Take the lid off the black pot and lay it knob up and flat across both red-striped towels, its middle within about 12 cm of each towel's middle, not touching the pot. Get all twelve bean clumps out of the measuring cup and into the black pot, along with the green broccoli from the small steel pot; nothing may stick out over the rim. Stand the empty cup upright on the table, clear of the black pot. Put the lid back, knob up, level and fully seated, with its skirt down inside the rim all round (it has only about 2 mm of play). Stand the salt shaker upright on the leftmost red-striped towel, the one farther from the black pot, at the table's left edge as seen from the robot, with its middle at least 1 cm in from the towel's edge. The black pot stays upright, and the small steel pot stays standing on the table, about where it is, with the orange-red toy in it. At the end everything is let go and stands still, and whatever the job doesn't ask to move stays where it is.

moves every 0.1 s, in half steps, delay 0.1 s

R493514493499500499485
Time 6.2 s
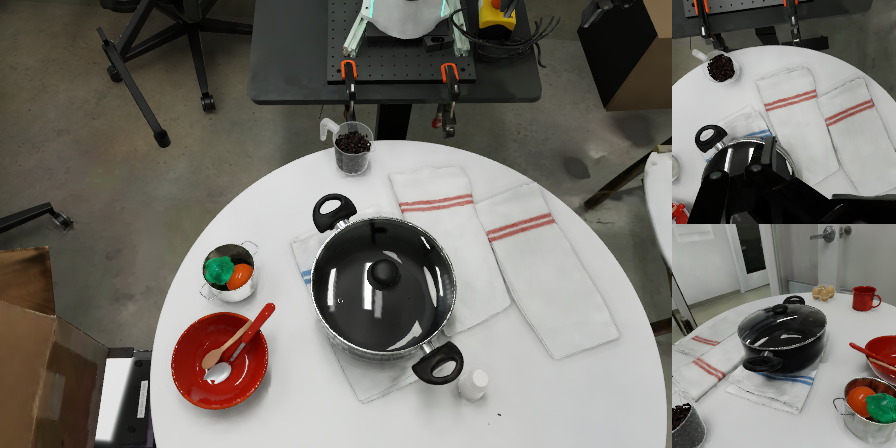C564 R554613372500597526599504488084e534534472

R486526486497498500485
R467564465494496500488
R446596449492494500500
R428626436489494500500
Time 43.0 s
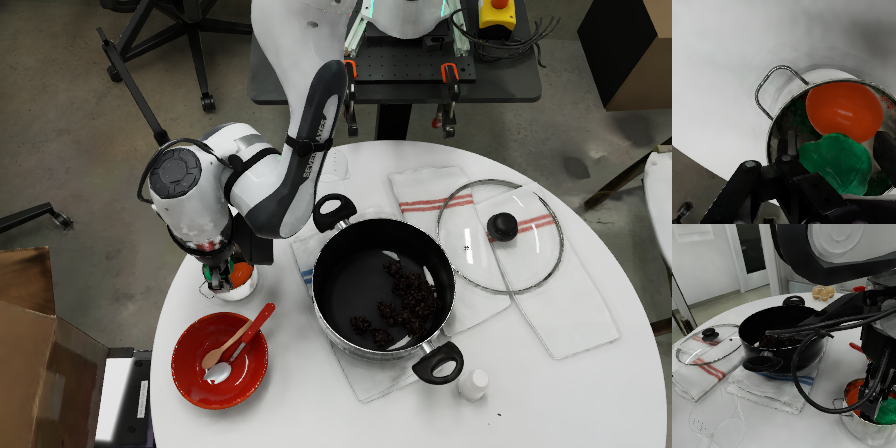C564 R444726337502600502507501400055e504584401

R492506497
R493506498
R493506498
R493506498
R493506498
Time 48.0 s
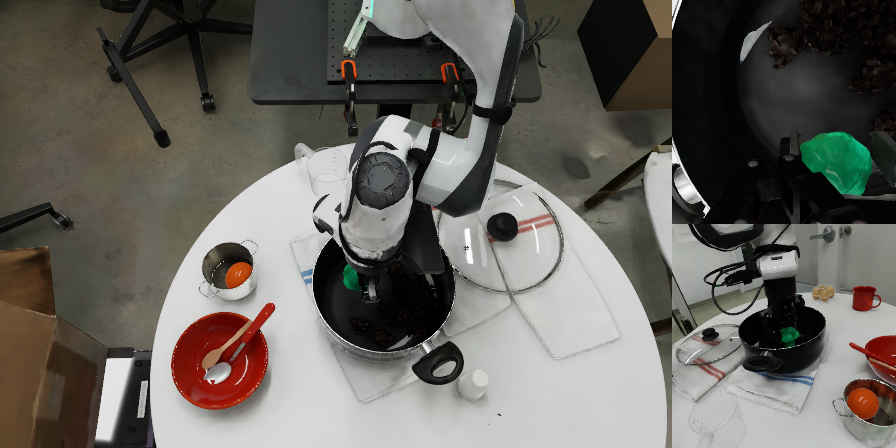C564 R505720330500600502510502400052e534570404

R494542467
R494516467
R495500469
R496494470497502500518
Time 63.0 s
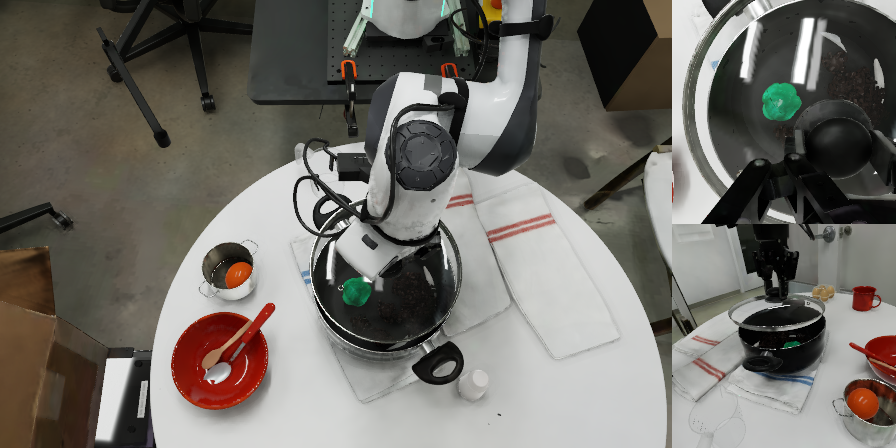C564 R513690327500599511600500501046e530556416

R501506507
R503504506
hold
hold
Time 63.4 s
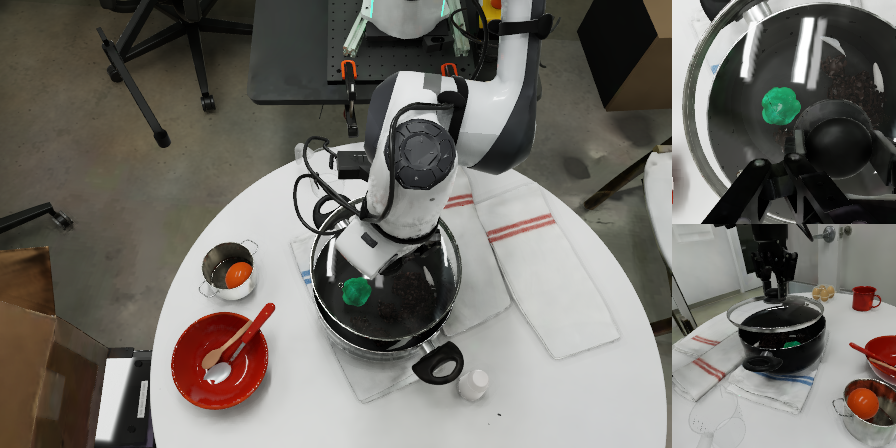C564 R513691329500599512600500501046e530556416

hold
R502500496
hold
hold
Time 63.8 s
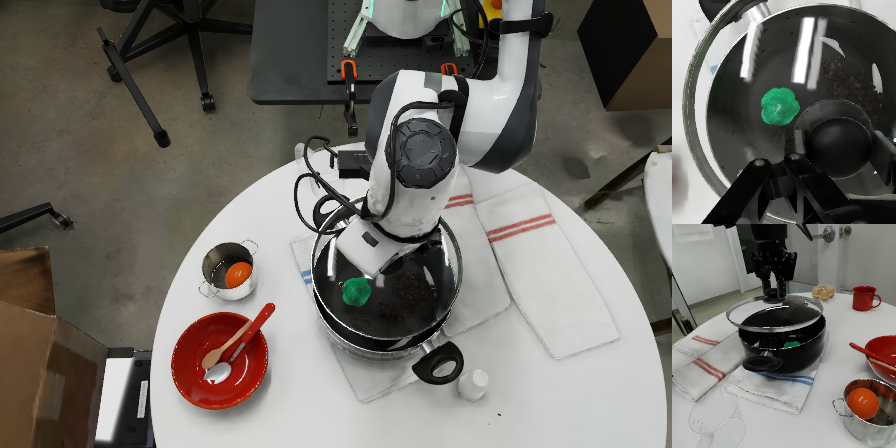C564 R513690328500599511600500501046e530556416

hold
hold
hold
R499504499
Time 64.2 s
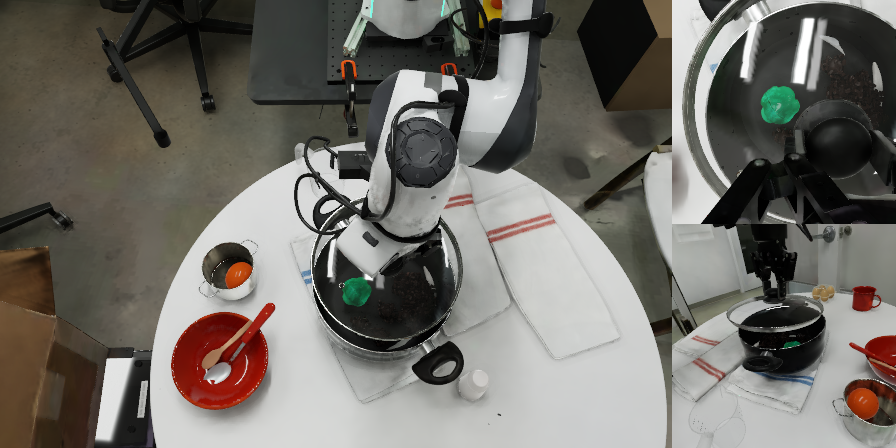C564 R513691328500599511600500501046e530556416

R500508497
R500518497
R502528496
R502536493
R500542489
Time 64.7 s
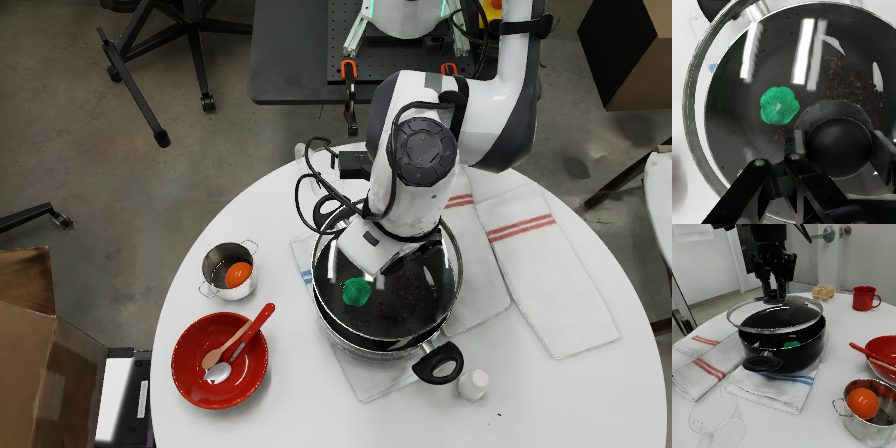C564 R514692328500599510600500501046e530556416

R499542484
R498538483
R498530480
R496524479
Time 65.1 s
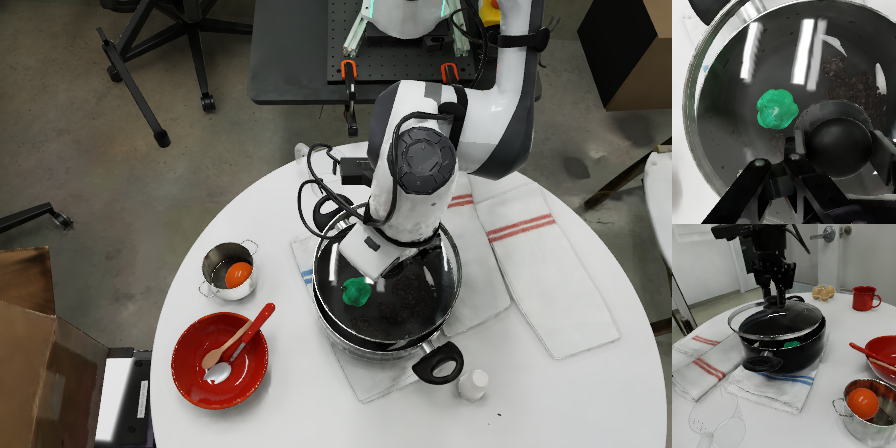C564 R514696329500599511600500501046e530558414

R496518479
R495514480
R496514482
R495512483
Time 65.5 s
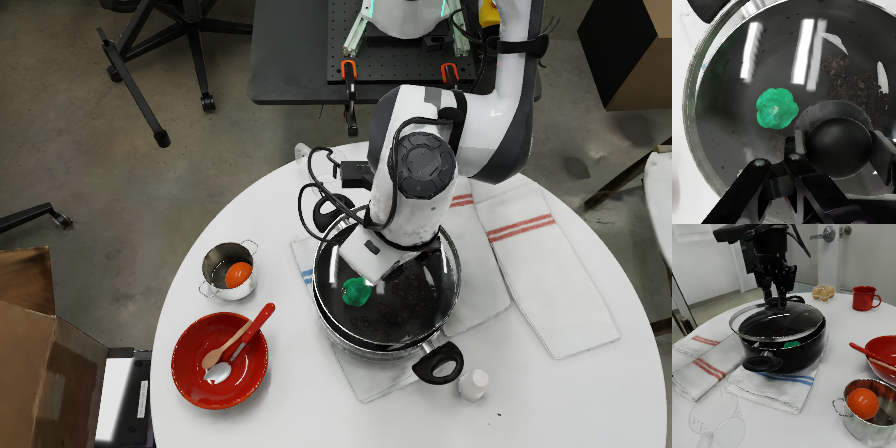C564 R514697328500599510600500501046e530559413

R497512486
R497510491
R499506496
hold
